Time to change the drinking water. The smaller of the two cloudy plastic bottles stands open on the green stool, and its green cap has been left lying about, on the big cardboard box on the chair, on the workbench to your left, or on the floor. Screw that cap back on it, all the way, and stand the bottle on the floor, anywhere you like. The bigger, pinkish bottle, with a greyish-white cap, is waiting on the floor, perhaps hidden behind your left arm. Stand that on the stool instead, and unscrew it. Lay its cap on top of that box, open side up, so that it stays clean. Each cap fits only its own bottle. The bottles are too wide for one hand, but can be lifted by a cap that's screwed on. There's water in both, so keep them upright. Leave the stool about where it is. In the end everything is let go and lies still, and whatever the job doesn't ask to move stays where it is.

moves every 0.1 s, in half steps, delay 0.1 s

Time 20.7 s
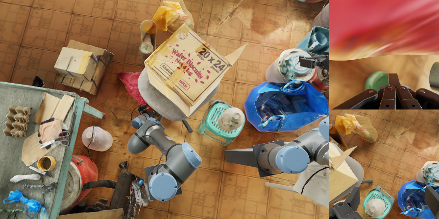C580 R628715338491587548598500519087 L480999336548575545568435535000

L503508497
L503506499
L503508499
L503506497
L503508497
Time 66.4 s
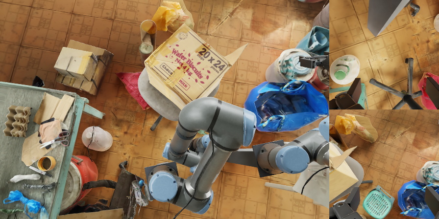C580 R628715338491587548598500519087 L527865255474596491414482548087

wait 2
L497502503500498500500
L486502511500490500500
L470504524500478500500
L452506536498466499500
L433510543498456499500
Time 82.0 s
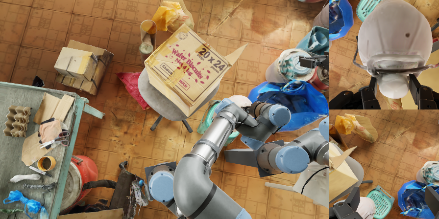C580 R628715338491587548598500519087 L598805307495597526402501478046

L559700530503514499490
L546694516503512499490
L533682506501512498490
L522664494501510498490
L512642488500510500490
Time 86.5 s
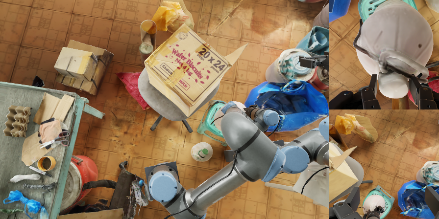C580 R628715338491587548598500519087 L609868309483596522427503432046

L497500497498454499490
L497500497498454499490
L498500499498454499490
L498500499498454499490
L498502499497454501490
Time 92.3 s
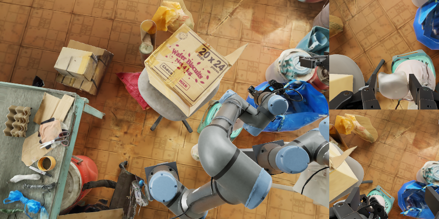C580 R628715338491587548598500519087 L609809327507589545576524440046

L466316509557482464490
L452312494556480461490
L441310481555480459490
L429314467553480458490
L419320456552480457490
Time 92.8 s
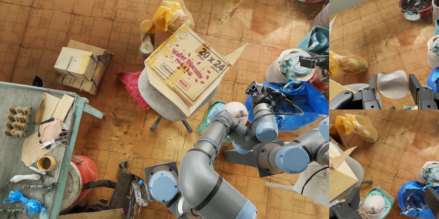C580 R628715338491587548598500519087 L598767326519557580591521463046

L411332444549482458490
L404344434547482457490
L402360429542484459490
L404378425537484460490
L406396426534486462490
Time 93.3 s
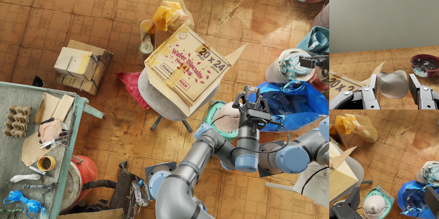C580 R628715338491587548598500519087 L577733312519519596598500481046

L413414429531488465490
L423430438525492472490
L436446448519494478490
L452460461514496482490
L469476476509496489490
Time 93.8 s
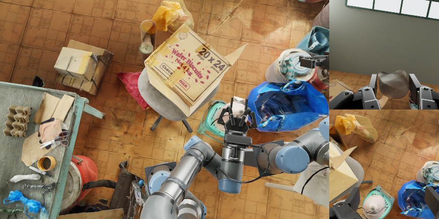C580 R628715338491587548598500519087 L560718299514497599597482486046

L488490488504498495490
L495498496
hold
hold
hold
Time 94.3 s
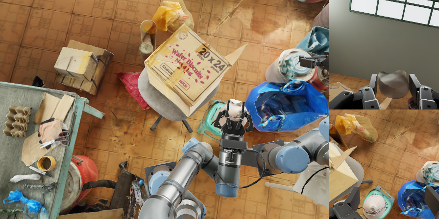C580 R628715338491587548598500519087 L559717297513495599597480486046

hold
R496502498498498499500
R486510496491490496500
R469520491482480492500
R454530486470468489500
R440536478460458487500
R430538469451450487500
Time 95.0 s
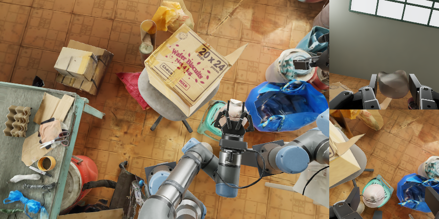C580 R621720336489594532593499535087 L559717297513495599597480486046

R423538457446444489500
R418534449440442491500
R415526441434440495500
R411516435430440500500
R410504432427442507500
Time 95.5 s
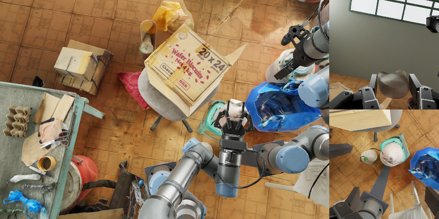C580 R603727324492598480569520569087 L559717297513495599597480486046

R409490434427448512500
R408478440426456515500
R405470447428462519500
R405466458432470520500
R405462467437478520500
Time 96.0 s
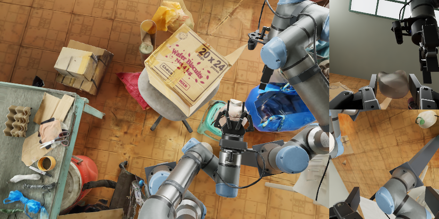C580 R582722310497570429539566564087 L559717297513495599597480486046

R409462478442486518500
R412466486449492517500
R423472492459498515500
R434480497467500512500
R450486500476502509500
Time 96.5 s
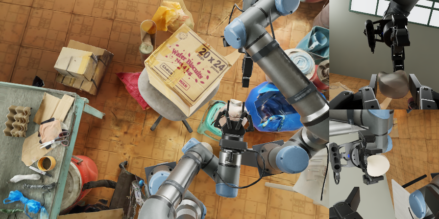C580 R564715307495538408526590536087 L559717297513495599597480486046

R467492501484500506500
R485496500494500504500
R496498500
hold
hold
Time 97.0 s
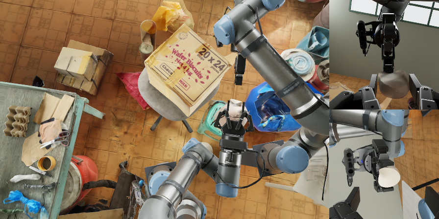C580 R559714307494532405523593530087 L559717297513495599597480486046

hold
R496504483
R494514445
R495526408
R500526410
R502514451
R499504487
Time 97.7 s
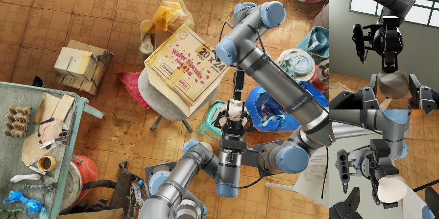C580 R559718293494532405523593530087 L559717297513495599597480486046

hold
hold
hold
R500500500501500498460
R500500500501500498460
R500502500500500500460
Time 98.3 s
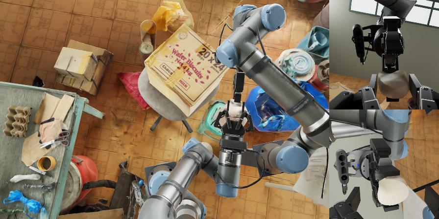C580 R559718293494532405524592530069 L559717297513495599597480486046

R500500500500500500460
R500500500500500500460
R500500500499502497460
R500500500498502499460
R500500500498502499460
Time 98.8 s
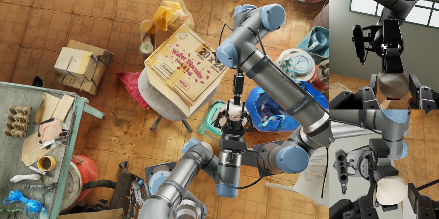C580 R559718293494532405524592530046 L559717297513495599597480486046

L502500501500500500540
L502500501500500500540
L502500501500500500540
L502500501500500500534
L502500501500500500521
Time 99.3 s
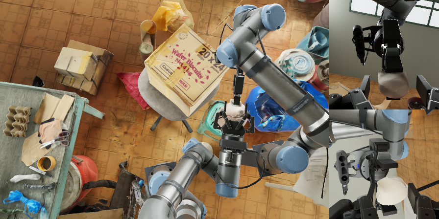C580 R559718293494532405524593529046 L559717297513495599597480486078

L500500500500500500508
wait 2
R500504500502498501490
R500516504507494503490
R501534512514488508490
R499554522521482511490
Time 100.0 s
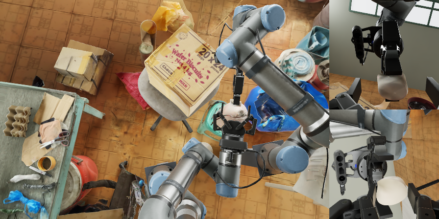C580 R559720294496535406521592533046 L559717297513495599597480486087

R498570530527476514490
R491584540533472514490
R486596551538470517490
R478602565544468519490
R471606577548468519490
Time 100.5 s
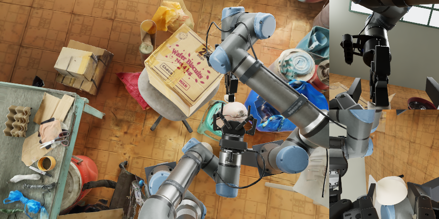C580 R557739304508559420500581559046 L559717297513495599597480486087

R460604585550466520490
R453600593553468519490
R443590600555470520490
R435578603555474520490
R431564603553476519490
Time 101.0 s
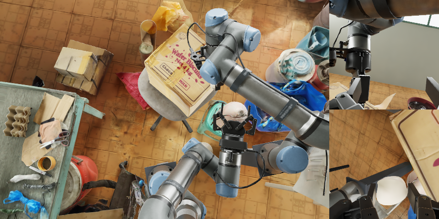C580 R546761325513588454473548583046 L559717297513495599597480486087

R428552599551480518490
R431538592547484516490
R433526582543486517490
R441516570537488514490
R451508557532492512490
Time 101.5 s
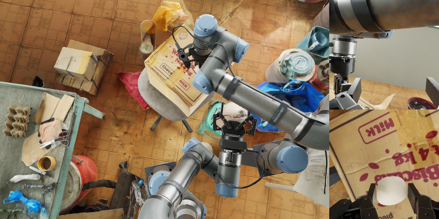C580 R531769345504599489457511590046 L559717297513495599597480486087

R463504540523496508490
R476502524514498504490
R489502510505498502490
R497500503
hold
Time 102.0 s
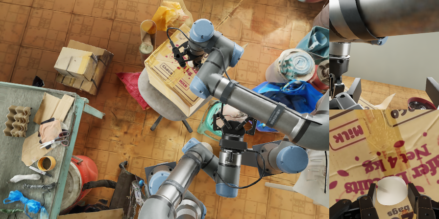C580 R526770351500600500455500589046 L559717297513495599597480486087

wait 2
R498500499
R500502500
R500504500
R501506498
R500506500
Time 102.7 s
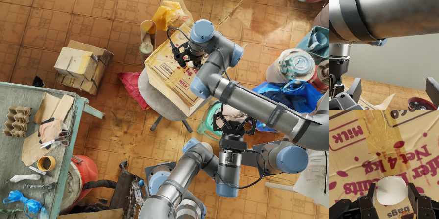C580 R526770351500600500455500589046 L559717297513495599597480486087

R500506500
R500506500
R500508500
R500508500
R500508500
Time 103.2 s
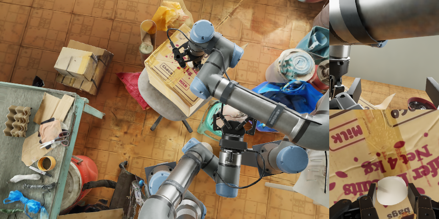C580 R526771351500600500455499589046 L559717297513495599597480486087

R501510498
R500510500
R500510500
R500510500
R500510500
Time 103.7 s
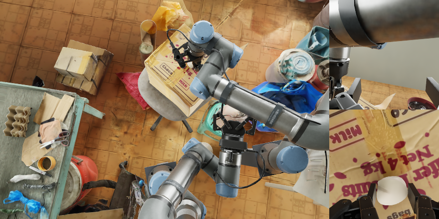C580 R526772351500600500455499589046 L559717297513495599597480486087

R500510500
R500510500
R501510498
R501510498
R500510500
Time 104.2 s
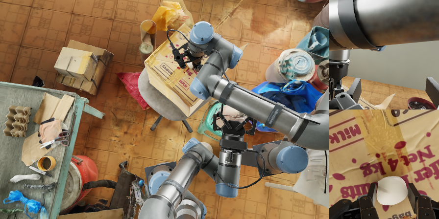C580 R526773351500600500455499589046 L559717297513495599597480486087

R500510500
R500510500
R500510500
R500500500
hold
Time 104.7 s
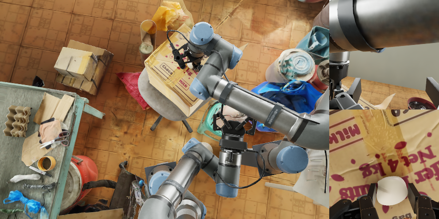C580 R526774351499600501455499589046 L559717297513495599597480486087

R500498500
hold
hold
hold
hold
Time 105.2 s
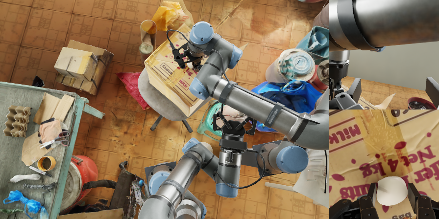C580 R526774351500600500455500589046 L559717297513495599597480486087

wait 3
R500500500500500500519
R500500500500500500519
R500498500500500500540
R500498500500500500536
R500466500500500500522
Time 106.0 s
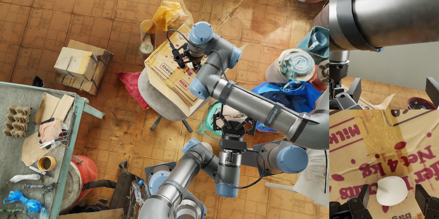C580 R526774351500600500455500589079 L559717297513495599597480486087

R501434498500500500508
R500392500
R500378500
R500414500
R501460498
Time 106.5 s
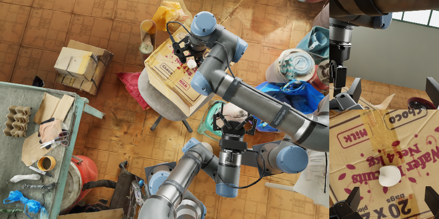C580 R526754351500600500455500589087 L559717297513495599597480486087

hold
hold
hold
hold
hold
hold
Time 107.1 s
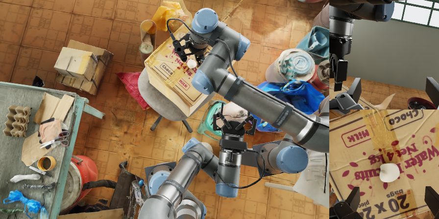C580 R526754351500600500455500589087 L559717297513495599597480486087

hold
hold
hold
hold
hold
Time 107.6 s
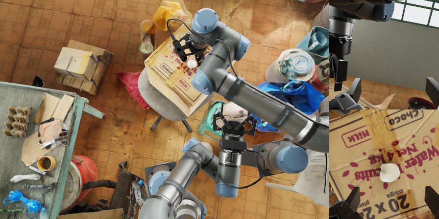C580 R526754351500600500455500589087 L559717297513495599597480486087

hold
hold
hold
hold
hold
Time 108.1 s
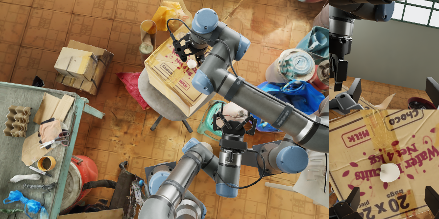C580 R526754351500600500455500589087 L559717297513495599597480486087

done
